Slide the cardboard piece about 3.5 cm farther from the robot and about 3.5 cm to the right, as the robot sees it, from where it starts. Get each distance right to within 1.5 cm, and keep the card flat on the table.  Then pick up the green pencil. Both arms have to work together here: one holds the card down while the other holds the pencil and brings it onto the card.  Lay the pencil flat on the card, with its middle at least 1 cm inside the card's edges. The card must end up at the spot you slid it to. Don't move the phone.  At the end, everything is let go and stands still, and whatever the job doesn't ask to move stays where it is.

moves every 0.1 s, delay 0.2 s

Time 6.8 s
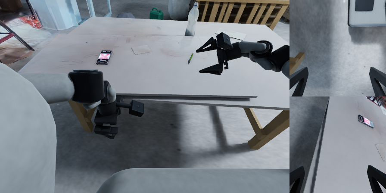C546 R555586378416550520496458590089e616559280 L477614320502600499498499400089e420527267

R470520494488498494500e489480516
R474521492490499493500e489480515
R479522490491499491500e489480513
R485522489491499490500e489481511
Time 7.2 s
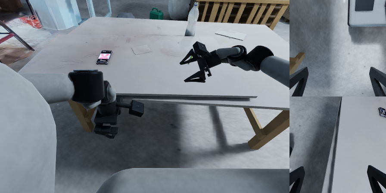C546 R542598374420560507490475596089e611553286 L477614320502600499498499400089e420527267

R491520490493499490500e489482510
R495519490494500490500e490482509
R499519490494500490500e491483507
R502516491495500490500e492485506
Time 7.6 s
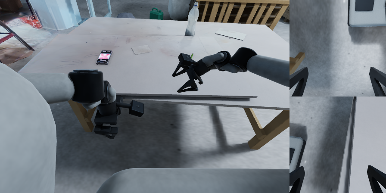C546 R538610368431572498486489598089e607546290 L477614320502600499498499400089e420527267

R504512493496500491500e493486505
R505510494497500492500e494487504
R507509496498501493500e494489503
R506507497499501494500e496491502
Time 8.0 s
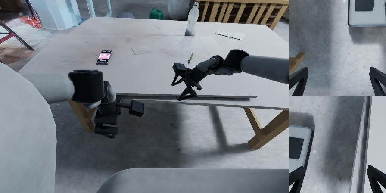C546 R539616364440580493485497599089e605542292 L477614320502600499498499400089e420527267

R504503498499501496500e497493502
R502500499e498495501
Re498497501
hold
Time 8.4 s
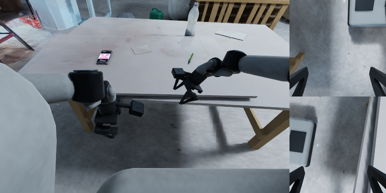C546 R541620363446584492485499599089e604539292 L477614320502600499498499400089e420527267

hold
R499498501
R499498501
R499498500
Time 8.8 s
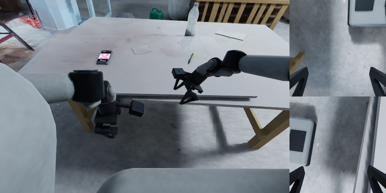C546 R542620363446584493486500599089e603539293 L477614320502600499498499400089e420527267

hold
hold
hold
B505500501
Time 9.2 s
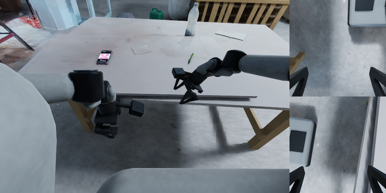C546 R542620363446584492486500599089e603539293 L477614320502600499498499400089e420527268

B510499502
B515499503
B518499503
B519499503
B519499503
B519498503
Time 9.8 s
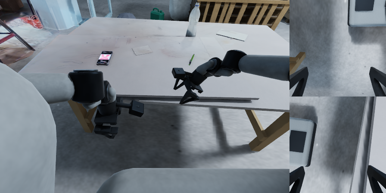C546 R542620363446584492486500599089e603539293 L477614320502600499498499400089e420527267

B519498503
B519498503
B519498504
B519498503
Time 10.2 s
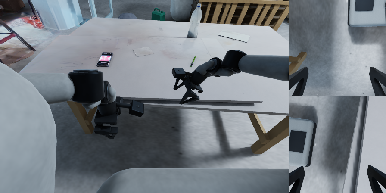C546 R542620363446584492486500599089e603539293 L477614320502600499498499400089e420527267

B519498503
B519498503
B519498503
B519498504
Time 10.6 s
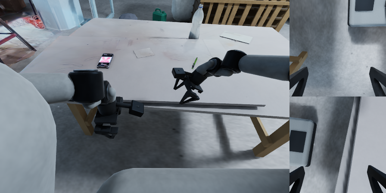C546 R542620363446584492486500599089e603539293 L477614320502600499498499400089e420527267

B519498504
B519498504
B519498503
B520498503
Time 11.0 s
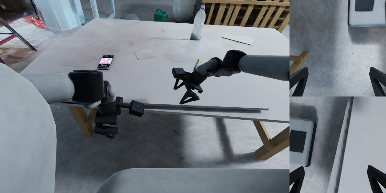C546 R542620363446584492486500599089e603539293 L477614320502600499498499400089e420527267

B520498503
B520498503
B519498503
B519498503
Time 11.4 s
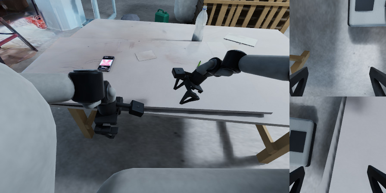C546 R542620363446584492486500599089e603539293 L477614320502600499498499400089e420527267

B519498503
B519498503
B519498504
B519498504
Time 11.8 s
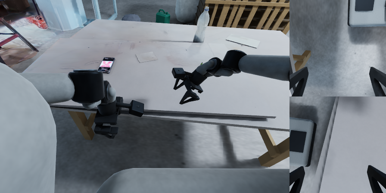C546 R542620363446584492486500599089e603539293 L477614320502600499498499400089e420527267

B519498503
B519498503
B519498503
B519498503
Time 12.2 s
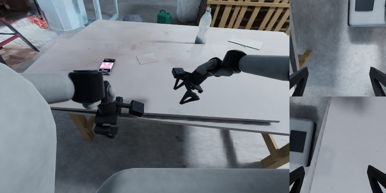C546 R542620363446584492486500599089e603539293 L477614320502600499498499400089e420527267

B519498504
B519499503
B519499503
B519499503
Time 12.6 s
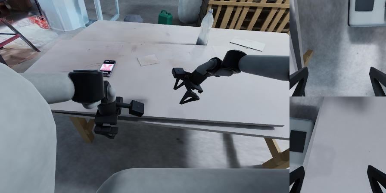C546 R542620363446584492486500599089e603539293 L477614320502600499498499400089e420527267

B519499503
B519499504
B519499504
B519499503
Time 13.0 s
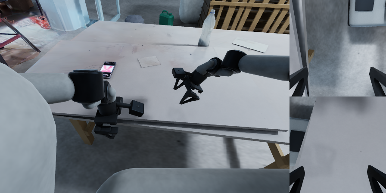C546 R542620363446584492486500599089e603539293 L477614320502600499498499400089e420527267

B519499503
B519499503
B520499503
B520499503
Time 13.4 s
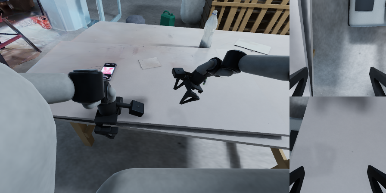C546 R542620363446584492486500599089e603539293 L477614320502600499498499400089e420527267

B520499504
B519499504
B519500503
B519500503
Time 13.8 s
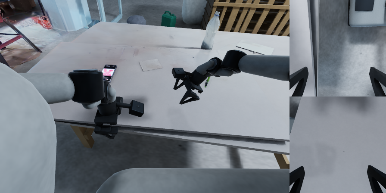C546 R542620363446584492486500599089e603539292 L477614320502600499498499400089e420527267

B519500503
B519500503
B519500504
B519500504
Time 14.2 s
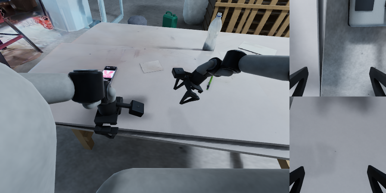C546 R542620363446584492486500599089e603539293 L477614320502600499498499400089e420527267

B519500503
B519500503
B519500503
B519501503
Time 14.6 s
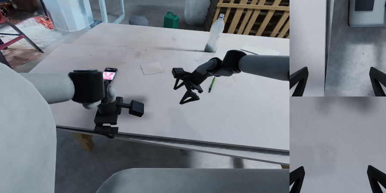C546 R542620363446584492486500599089e603539293 L477614320502600499498499400089e420527267

B520501503
B520501504
B520500504
B519500503
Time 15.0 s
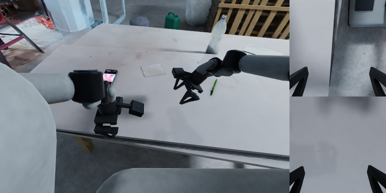C546 R542620363446584492486500599089e603539293 L477614320502600499498499400089e420527267

B519500503
B519500503
B519500503
B519500503
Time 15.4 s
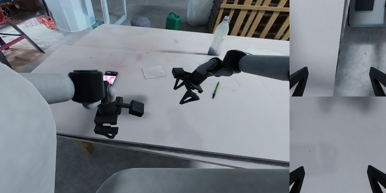C546 R542620363446584492486500599089e603539293 L477614320502600499498499400089e420527267

B519500503
B519501503
B519501504
B520501504
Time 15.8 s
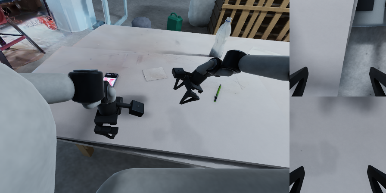C546 R542620363446584492486500599089e603539293 L477614320502600499498499400089e420527267

B520500504
B520500503
B519500503
B519500503
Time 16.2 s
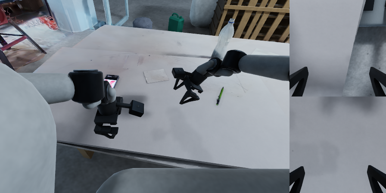C546 R542620363446584492486500599089e603539293 L477614320502600499498499400089e420527267

B519500503
B519500503
B519501503
B519501503
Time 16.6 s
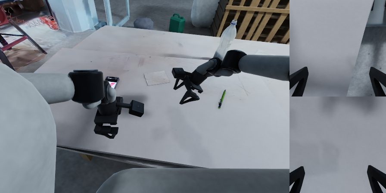C546 R542620363446584492486500599089e603539293 L477614320502600499498499400089e420527267

B519501503
B520500504
B520500504
B520500503
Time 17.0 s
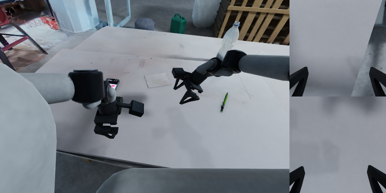C546 R542620363446584492486500599089e603539293 L477614320502600499498499400089e420527267

B519500503
B519500503
B519500503
B519500504
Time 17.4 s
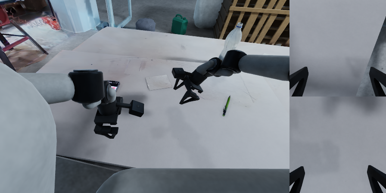C546 R542620363446584492486500599089e603539293 L477614320502600499498499400089e420527267

B519501503
B519501503
B519501503
B520500504
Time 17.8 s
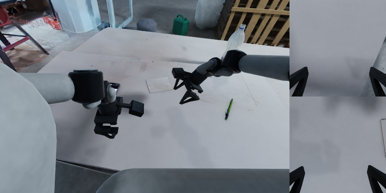C546 R542620363446584492486500599089e603539293 L477614320502600499498499400089e420527267

B520500504
B520500503
B520500503
B519500503
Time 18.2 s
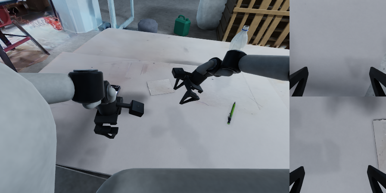C546 R542620363446584492486500599089e603539293 L477614320502600499498499400089e420527267

B519500503
B519500503
B519500503
B519501504
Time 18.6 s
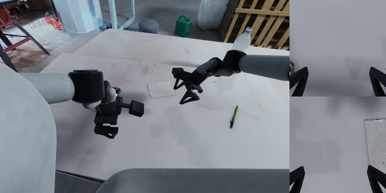C546 R542620363446584492486500599089e603539293 L477614320502600499498499400089e420527267

B519501504
B519501503
B519500503
B520500503
